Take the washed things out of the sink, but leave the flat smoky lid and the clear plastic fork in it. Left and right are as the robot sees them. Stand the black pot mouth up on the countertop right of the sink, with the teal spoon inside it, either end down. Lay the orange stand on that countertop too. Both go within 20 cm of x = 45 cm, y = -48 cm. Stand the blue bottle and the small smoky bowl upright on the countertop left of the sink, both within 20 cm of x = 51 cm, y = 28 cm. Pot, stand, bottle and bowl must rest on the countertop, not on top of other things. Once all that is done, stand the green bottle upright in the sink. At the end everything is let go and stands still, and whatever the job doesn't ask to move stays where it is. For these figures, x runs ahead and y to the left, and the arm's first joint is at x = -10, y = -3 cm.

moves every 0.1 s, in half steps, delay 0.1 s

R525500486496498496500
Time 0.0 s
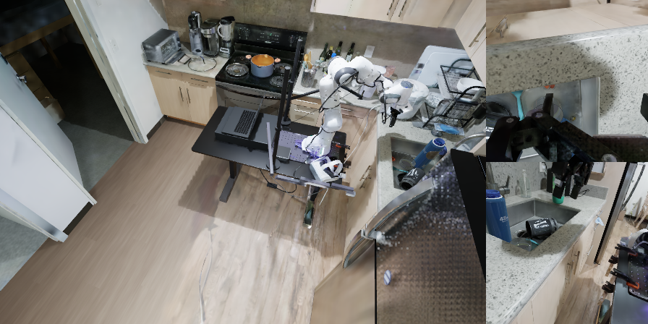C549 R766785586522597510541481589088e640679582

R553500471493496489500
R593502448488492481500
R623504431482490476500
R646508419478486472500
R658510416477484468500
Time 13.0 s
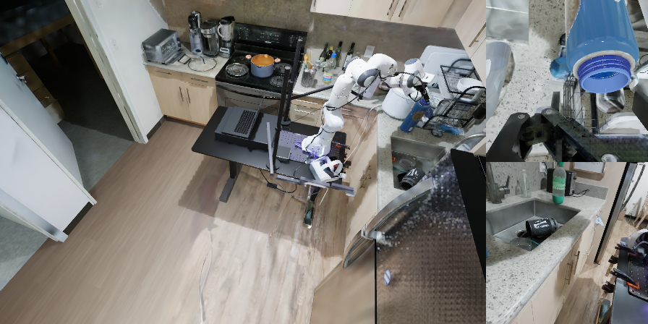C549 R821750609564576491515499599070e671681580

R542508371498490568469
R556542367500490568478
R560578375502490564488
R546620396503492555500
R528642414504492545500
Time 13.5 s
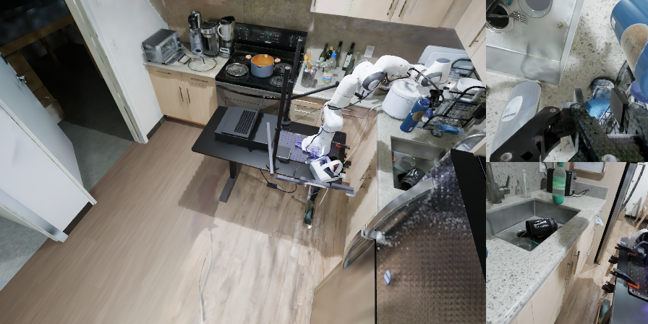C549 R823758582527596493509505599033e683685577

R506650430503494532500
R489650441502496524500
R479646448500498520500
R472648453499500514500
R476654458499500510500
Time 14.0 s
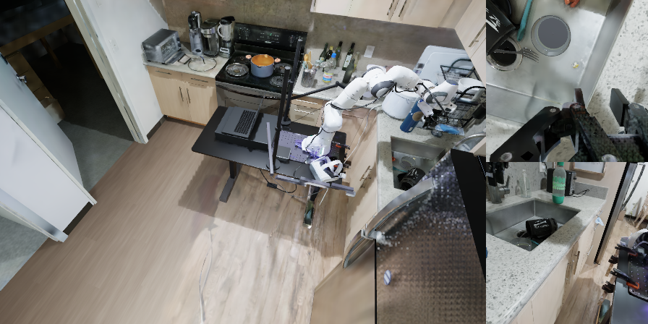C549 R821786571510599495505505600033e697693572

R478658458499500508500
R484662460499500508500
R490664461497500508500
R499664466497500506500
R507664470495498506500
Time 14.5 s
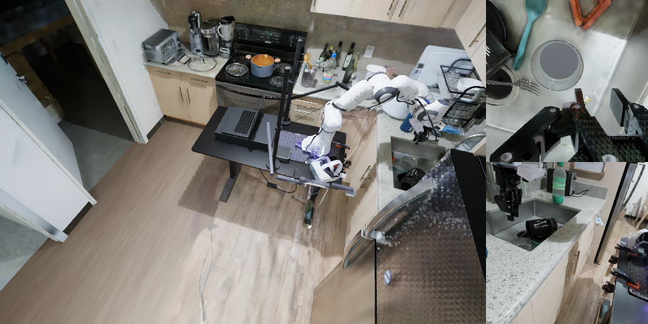C549 R816817564503600497504503600033e706700569

R514646475496498504500
R520626478494498503500
R526578482
R528536484494498497500
R525508488494498497500
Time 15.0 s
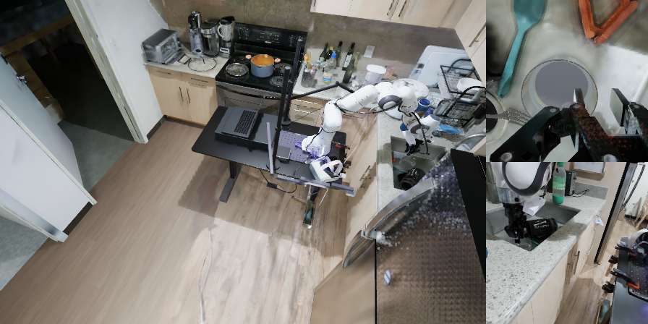C549 R814842562498600498504503600033e715711567

R521494488494498497500
R517492488494500497500
R515494489494500497500
R509498491
R507502495
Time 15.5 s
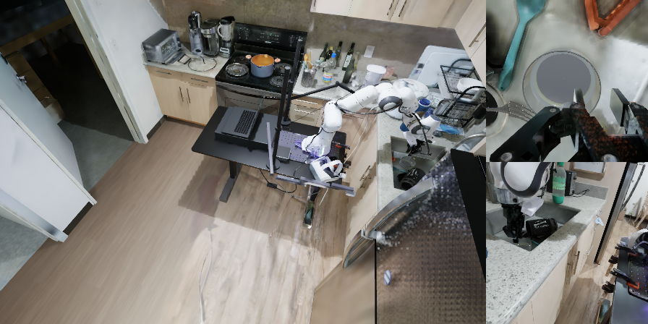C549 R817842561500600496502504600033e716712567

R502504496
R502504498
hold
hold
hold
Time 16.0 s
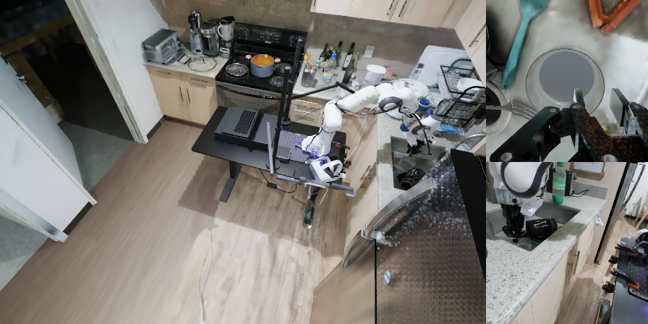C549 R817843560500600495503505600033e717713566

hold
hold
R498502478504500500500
R498504454508500501500
R500504416514498501500
R500502392520498500500
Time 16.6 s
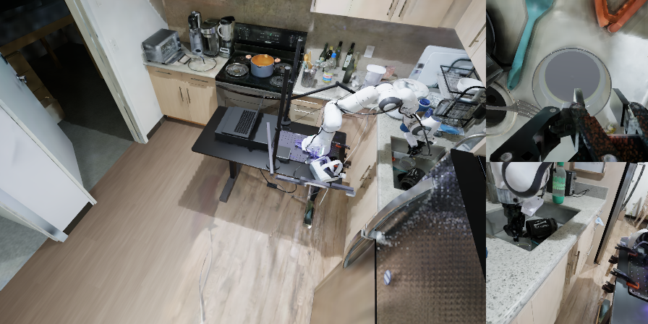C549 R817843556500600495505505600033e717714565

R503500398522498500500
R506498414520496500500
R508498461516496501500
R508498499512496501500
R508498523510496501500
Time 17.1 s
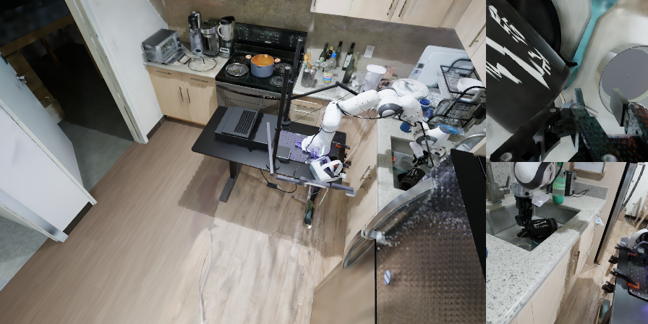C549 R817843535501600501505499600033e716716555

R505498529510496501500
R502498522510496503500
R498496518508496503500
R501498512506498501500
R499498506
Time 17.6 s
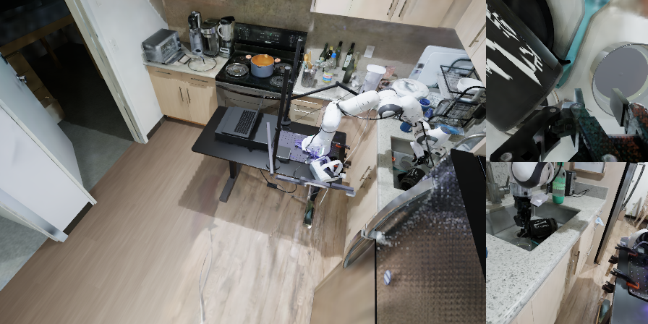C549 R818843538500600504504496600033e717717554

hold
hold
hold
hold
R498524500
R498548500
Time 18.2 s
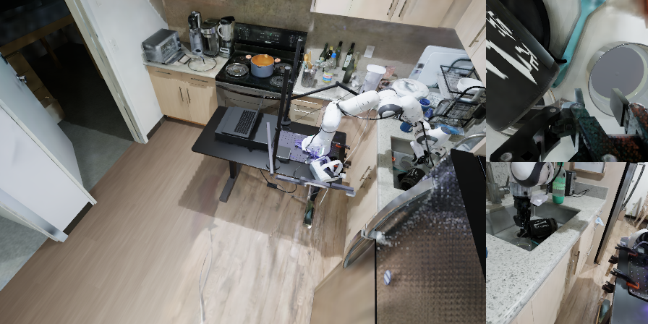C549 R818843538500600505504495600033e717718554

R500572502
R506586501
R512578497
R514566495
R517540493496500496500
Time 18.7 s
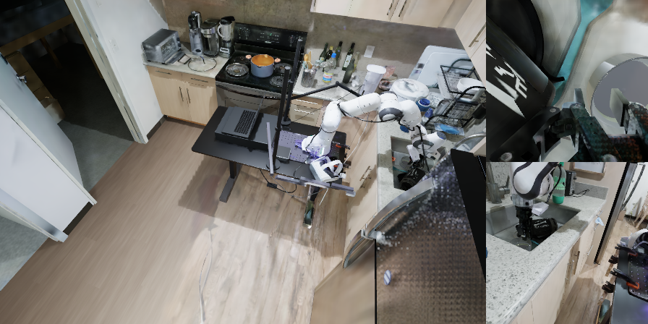C549 R816855540498600507504493600033e720723553

R517520492496498496500
R517506492497498494500
R513500491497498494500
R511500493496500496466
R509502493496500496466
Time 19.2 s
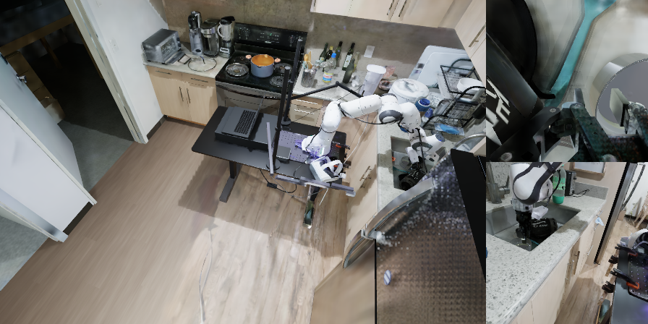C549 R817858540498600507503493600032e721726553

R507502495496500496468
R505504494496500498479
R500504496496500498489
R496504498496500500495
R496504498498500500495
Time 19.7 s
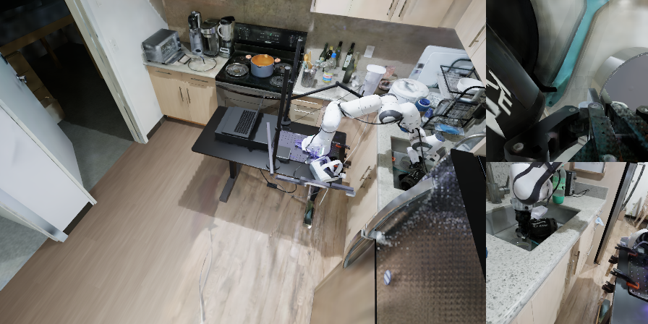C549 R819858539500600506503494600005e721726553

R496504498498500500495
R496504498
R494504497
R494504497
R494504497
R494486497
R494470497
R494452497
R494436499
R490442501
R488452505
R483462507
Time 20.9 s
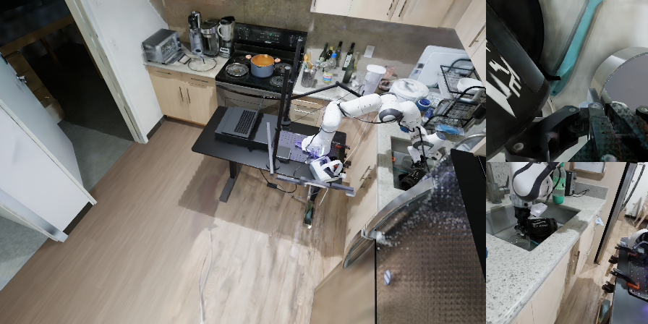C549 R820854538502600505503495600005e720724553

R483470507
R483474507
R486474505
R486474505
R489480505
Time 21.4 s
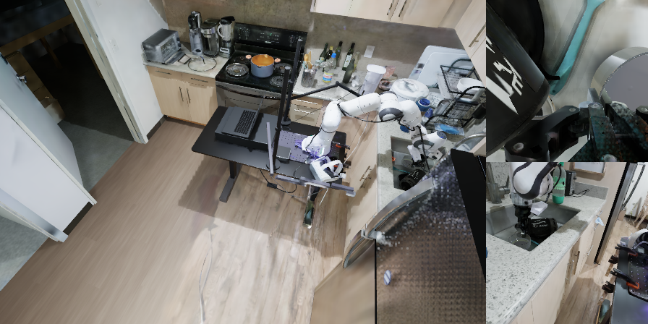C549 R819852538502600505503495600005e719722554

R493488505
R496496504
R500504504
R502506504
R504504502
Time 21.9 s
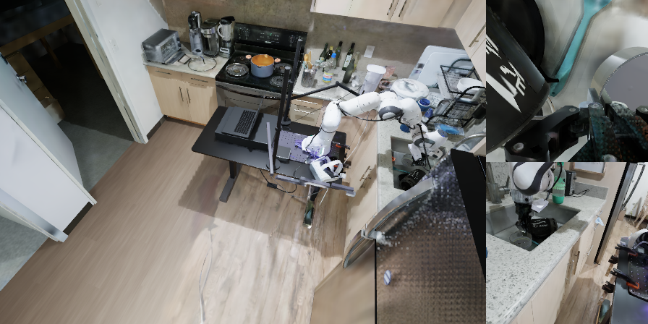C549 R817849539500600505503495600005e718720554

R506504501
R506502501
R506502499
R506504499
R506504499
R506504499
R502482504500498500495
R495460512500496500495
R484416525500490500495
R471376535500486502495
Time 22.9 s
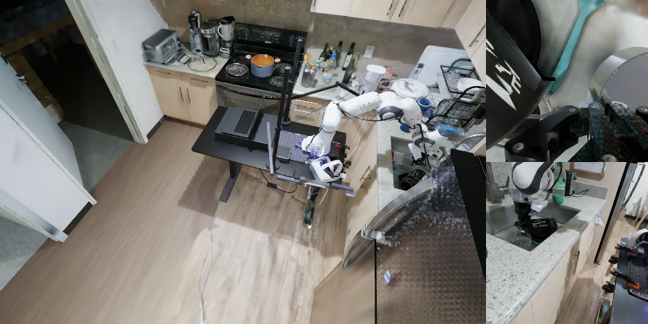C549 R818848540501600506503494600005e717718554

R453344550498482502495
R438328561498478502495
R422338581498476502495
R413354598498476502495
R406398624498476502495
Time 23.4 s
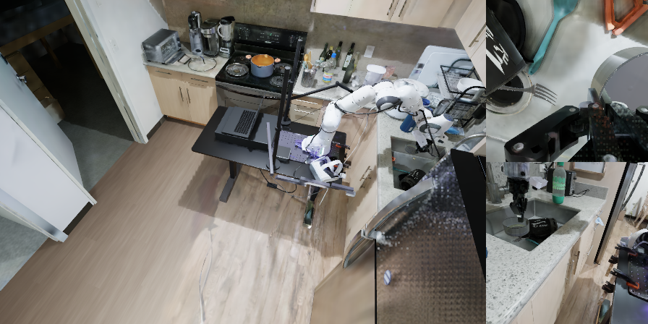C549 R815821551501600506494494600005e708704560

R404436644500478502495
R409472658500482502495
R415494665500486502495
R433506659500490500495
R452512650500492498495
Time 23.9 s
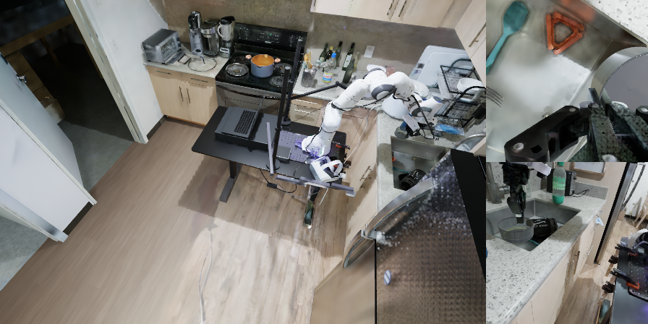C549 R801811583497600505480494598005e696693570

R470524612500494496495
R481534577
R491544537
R497552514
R502542500
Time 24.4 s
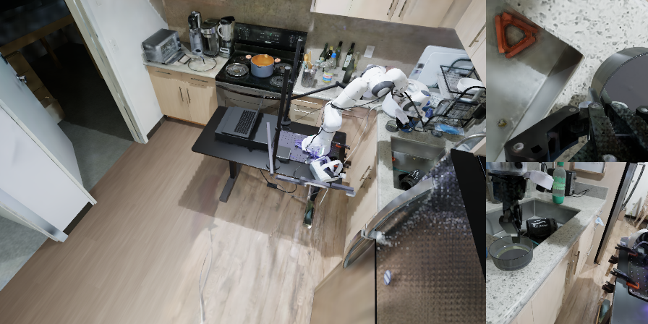C549 R796816599497600506477494597005e696692574

R504530496
R507516495
R507508495
R507508495
R505508494
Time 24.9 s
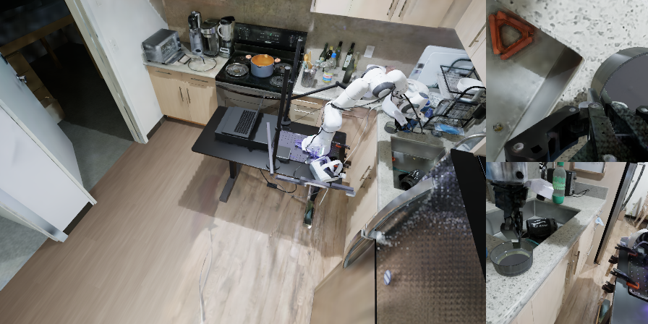C549 R797819600498600506477493597005e698693574

R500508496
R498508496
R496508498
R496508498
R496508498
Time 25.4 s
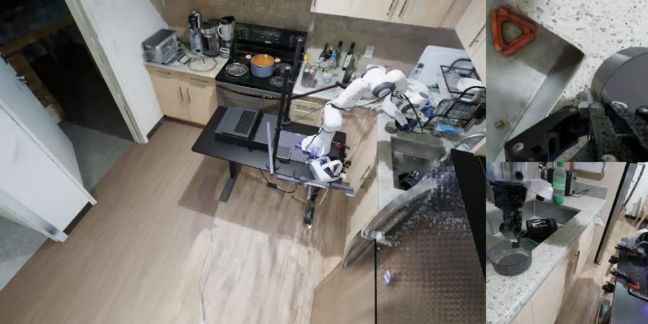C549 R797819600499600506477494597005e698693575

R496508498
R496508498
R496508498
R496508498
R496508498500500500525
R496508498500500500525
R496506498500500500524
R498502500500500502514
R500496502500500500505
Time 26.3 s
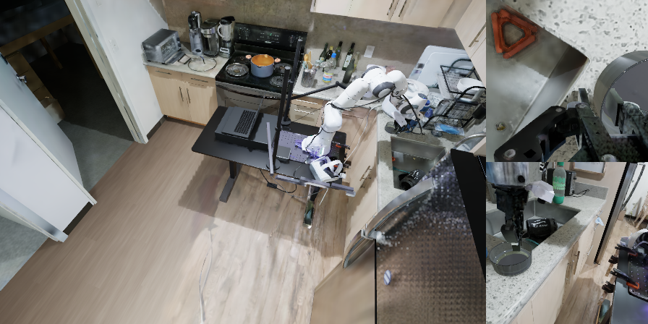C549 R797821599499600505477495597030e698693575

R502492502
R502492502
R502492502
R502492500
R502494500
R500494500
R498496500
R498476500
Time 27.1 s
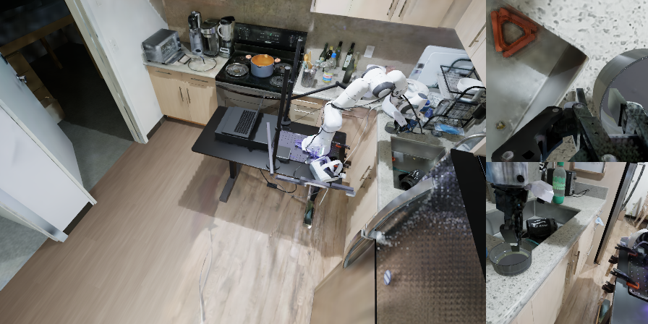C549 R797820599499600505477495597030e698693575

R498454498
R496424496
R492400495
R488416475501500508500
R484442456501500514500
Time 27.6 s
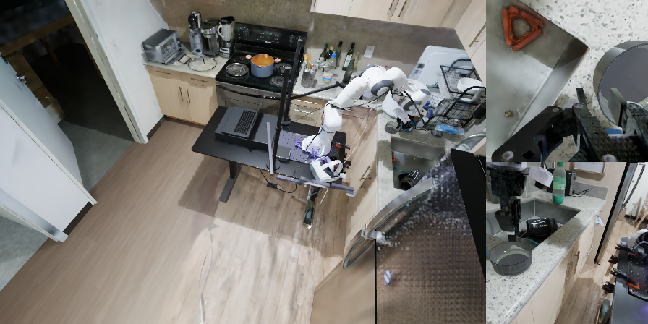C549 R799810598501600503478497597030e694691575

R480512428500498520500
R481572406498496524500
R484612388495496528500
R489630380493494532500
R495636381493494532500
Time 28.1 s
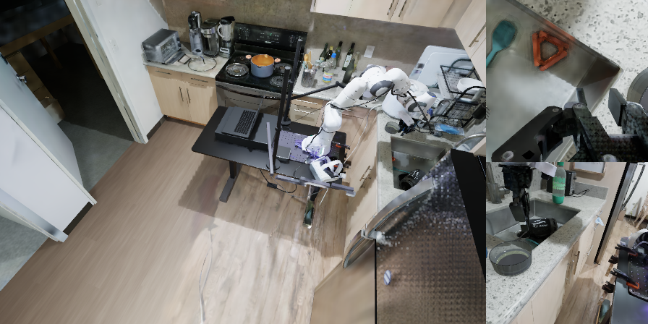C549 R795813582491600499479499598030e695692572

R498636385495494532500
R501638398495494528500
R502640408496494524500
R505626428498494520500
R505610444501494516500
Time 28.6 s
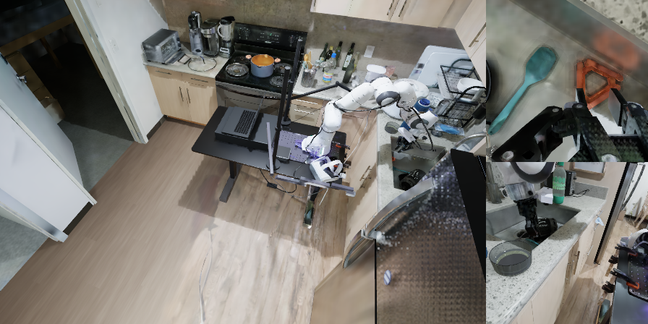C549 R792839560474596493479502598030e710705566

R507572467501496510500
R508540481501496506500
R509518493504496504500
R506506497504494504500
R502506496504494504500
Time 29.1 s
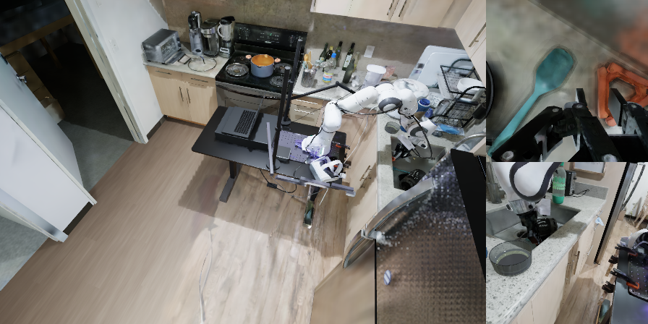C549 R793848556472596492479502598030e716712564

R498508498504496504500
R498510500
R498508500
R500506500
hold
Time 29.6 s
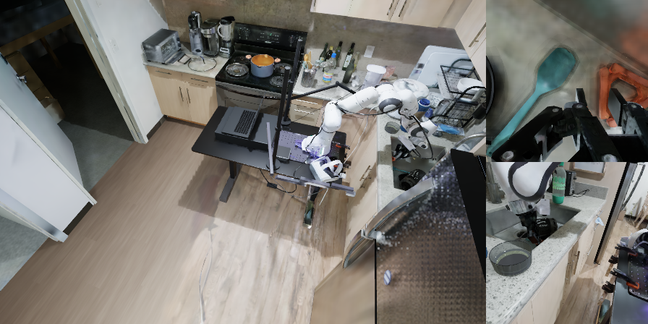C549 R793848555470595492477500597030e716713564

hold
R500498504
R500496504
R498498504
hold
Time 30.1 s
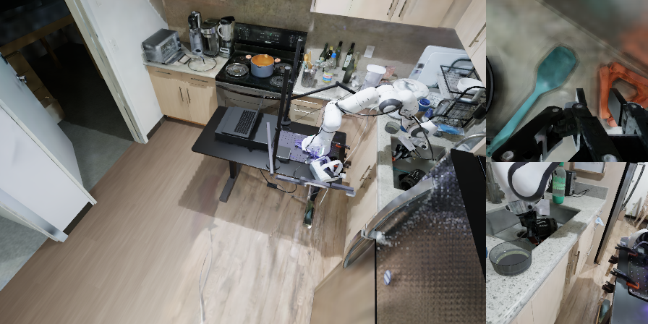C549 R793849555470595493476500597030e717714563

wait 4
R497518514500500500500
R496538526500498500500
R491562529
R487578527
R491578515
R493570505
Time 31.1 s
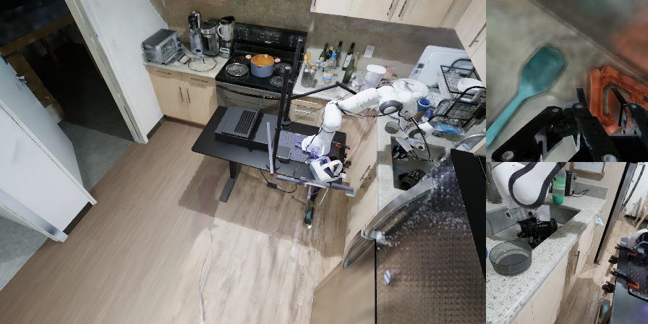C549 R791855559468595494475498597030e719716563

R500546498494500495500
R505526492495500493500
R509514491493500493500
R509508491493500493500
R509508491493500493470
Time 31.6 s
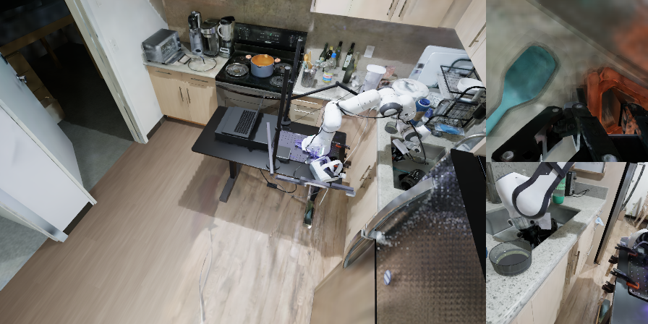C549 R789862561468594495475496597030e721720563

R507508491492498495470
R505508492494498495472
R500506496496500498482
R500506498498500498486
R498506498500500498486
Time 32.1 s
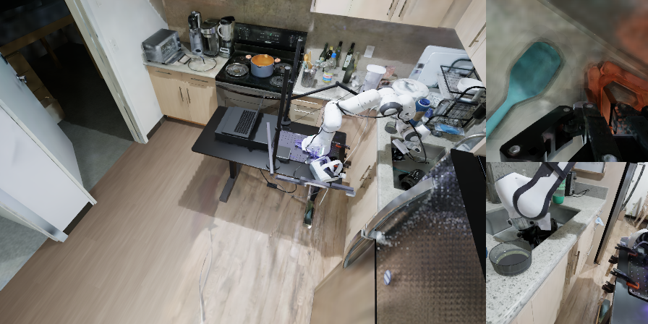C549 R791862560470595493475500597014e721720564

R498506498500500500486
R498504498
R496504500
R496504500
R496504500
R502488500
R506472503
R512454503
R518438506
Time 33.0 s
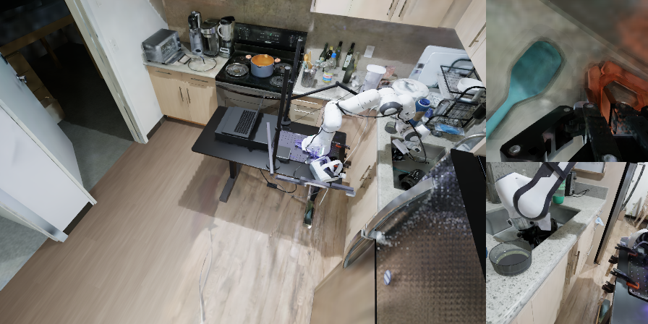C549 R791862560470595492475500597013e721719564

R516440505
R509448507
R501460506
R497470508
R497476508
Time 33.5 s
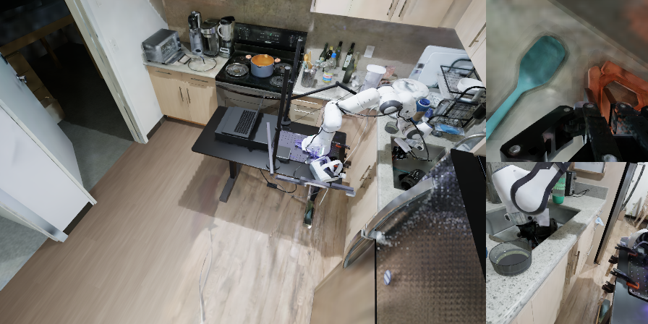C549 R793857559472596491475501597013e719717565

R497484508
R497492506
R497498506
hold
hold
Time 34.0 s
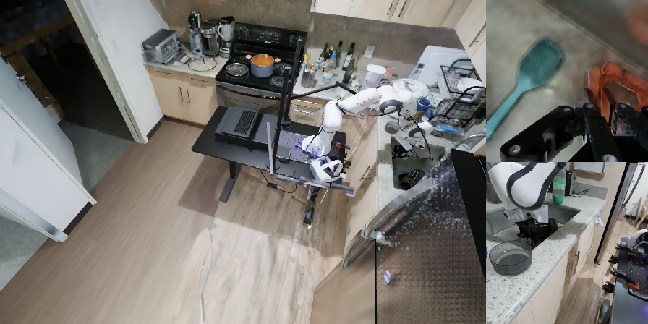C549 R793854560470595492475501597013e719716565

hold
hold
hold
hold
hold
